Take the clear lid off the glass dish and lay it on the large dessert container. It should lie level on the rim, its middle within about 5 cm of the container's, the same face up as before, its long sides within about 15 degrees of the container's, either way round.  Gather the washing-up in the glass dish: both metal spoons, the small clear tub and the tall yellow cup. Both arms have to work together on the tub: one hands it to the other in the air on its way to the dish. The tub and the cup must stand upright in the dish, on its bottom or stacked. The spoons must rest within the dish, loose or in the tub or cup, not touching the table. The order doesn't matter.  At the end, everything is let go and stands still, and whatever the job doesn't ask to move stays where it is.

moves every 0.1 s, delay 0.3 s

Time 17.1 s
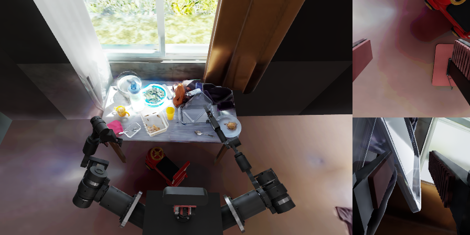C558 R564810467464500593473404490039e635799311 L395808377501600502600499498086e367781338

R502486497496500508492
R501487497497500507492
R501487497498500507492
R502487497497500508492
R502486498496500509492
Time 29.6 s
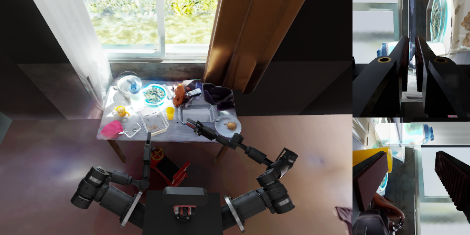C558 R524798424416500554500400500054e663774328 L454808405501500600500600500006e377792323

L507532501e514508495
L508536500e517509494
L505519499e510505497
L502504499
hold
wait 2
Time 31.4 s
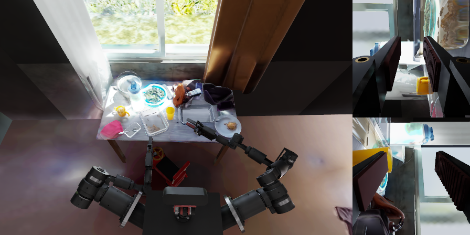C558 R524798424416500554500400500054e663774328 L456817398500500600500600500026e381796319

L500493494
L500489494
L501487494
L500487494
L500487494
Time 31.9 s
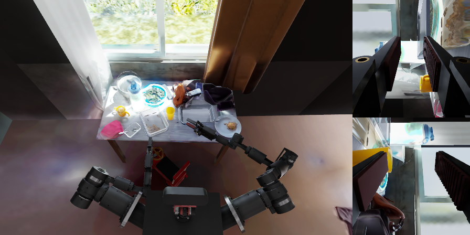C558 R524798424416500554500400500054e663774328 L457812394500500600500600500026e380796318

L500487494
L500487495
L500487496
L500487496
L500489497
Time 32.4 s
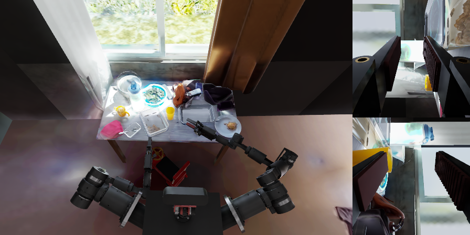C558 R524798424416500554500400500054e663774328 L457805391500500600500600500026e380796318

L500495498
hold
hold
hold
R500500504499501500500e499501500
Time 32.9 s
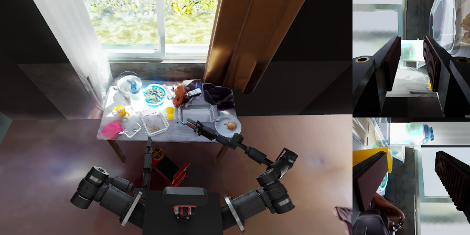C558 R524798424416500554500400500054e663774328 L457801390500500600500600500026e380796318

R501499516497504501500e495502503
R503497531495507502500e490503507
R504495546491510504500e484504510
R506494557489514505500e479505514
R507493564487516507500e474504517
R508494567483517510500e469503520
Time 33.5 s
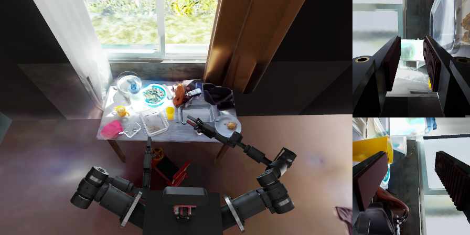C558 R526798435421503562504400509054e659775331 L457801390500500600500600500026e380796318

R509495567481519511500e465501521
R509497564479520512500e462499522
R506498556478519513500e458496523
R502502547475519516500e456493523
R496506535474519516500e454489522
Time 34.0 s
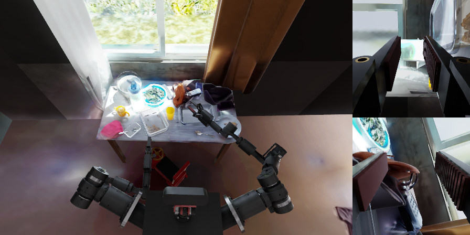C558 R532796470445514582528410534054e643775341 L457801390500500600500600500026e380796318

R488508521473517516500e453486521
R481509509473516515500e452483519
R475511495472514515500e453481516
R469509483472512513500e455479513
R465507473474511512500e456477511
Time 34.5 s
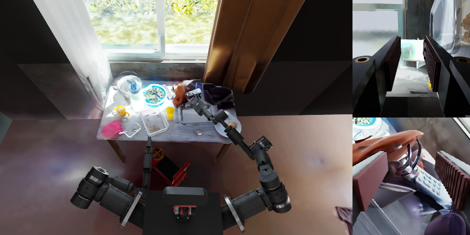C558 R531802486466542584567448553054e621770352 L457801390500500600500600500026e380796318

R463504465476510510500e460477508
R464502460477508508500e463478505
R466500458479506506500e468479503
R470498461483504505500e473481502
R476497466486503503500e479485501
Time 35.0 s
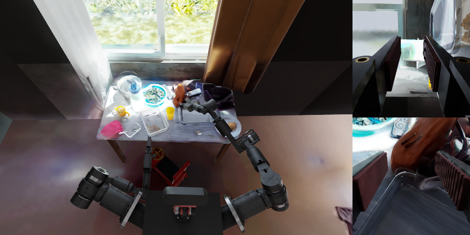C558 R515806472470571564586491551054e600760358 L457801390500500600500600500026e380796318

R483497474490502502500e484488500
R489497484494501501500e491494500
R496498494e496497500
hold
hold
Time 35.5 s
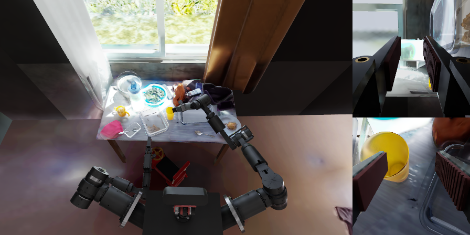C558 R503806457468582548589508546054e590752359 L457801390500500600500600500026e380796318

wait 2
R498502503e498500499
R495508510500501501500e492497498
R491515516e485493497
R489522517e480489496
R488526512e479489495
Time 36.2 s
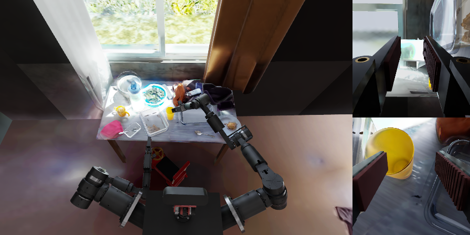C558 R502807458468582548589509545054e586750359 L457801390500500600500600500026e380796318

R490525506e483491495
R493517501500499500500e489494497
R497507499e496498499
hold
hold
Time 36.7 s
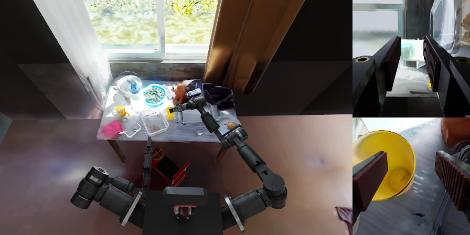C558 R498819464468582548589509545054e579746357 L457801390500500600500600500026e380796318

hold
hold
R500499501500500500460
R500500500500500500460
R500500500500500500460
R500500500500500500476
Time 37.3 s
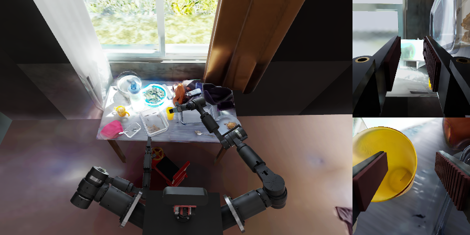C558 R498819464468582548589508546044e578746357 L457801390500500600500600500026e380796318

R500500500500500500492
R500500500500500499492
R500500500500500500492
hold
hold
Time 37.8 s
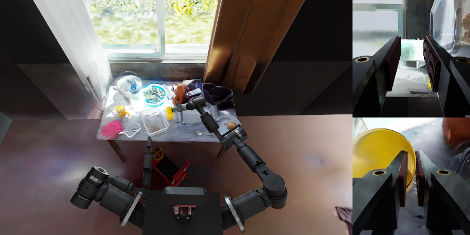C558 R497819464468582548589509545009e578746357 L457801390500500600500600500026e380796318

hold
hold
R497482501e497490502
R492449500e493474504
R491441499e493471504
R494466501e495483502
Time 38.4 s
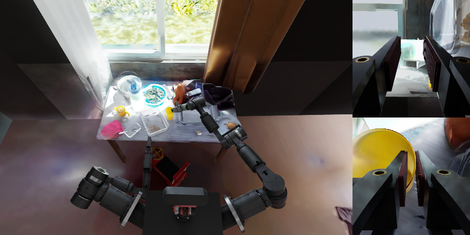C558 R497818463468582547588508546009e577744357 L457801390500500600500600500026e380796318

R498492501
hold
hold
hold
R508500504e506503502
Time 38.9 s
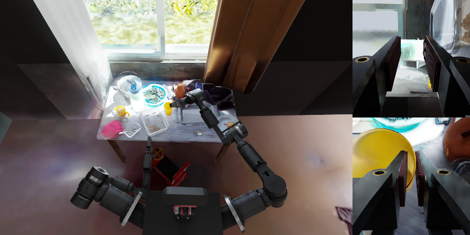C558 R494802463467582548588509546009e578739359 L457801390500500600500600500026e380796318

R530500513499502501492e523513508
R557500520499503502492e543525513
R576501520e559533513
R580504513500500500492e563532509
R572504505501499498492e556525504
R549504500e538516500
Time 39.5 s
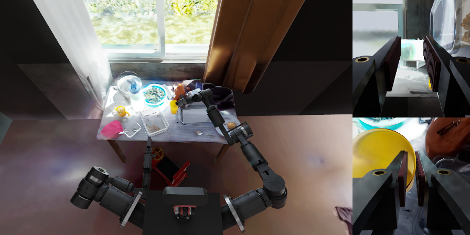C558 R514801469467581548589511544009e589745362 L457801390500500600500600500026e380796318

R521503500e516506500
R504501500
hold
hold
hold
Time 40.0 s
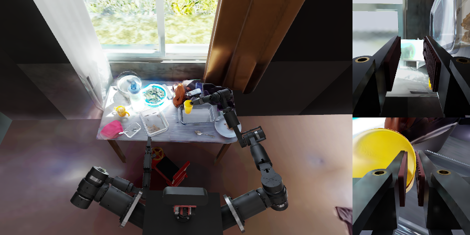C558 R535803469468582548589509545009e607754362 L457801390500500600500600500026e380796318

R500514501e500506498
R500541501e500517492
R500548499e500520491
R501528497e500511495
R501508498
R499500500
hold
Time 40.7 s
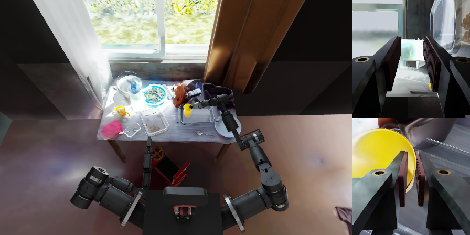C558 R535817469468582547589509545009e607759360 L457801390500500600500600500026e380796318

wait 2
R500500500500500499522
R500500500500500499522
R500499501500500500520
R500500500500500500506
hold
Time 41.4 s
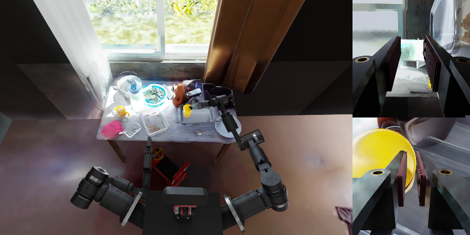C558 R534816469468582548589509545025e607759360 L457801390500500600500600500026e380796318

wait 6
R502488498e504498501
R507463491e512493505
R511446485e517490507
R511454487e514491505
R505478495e507496502
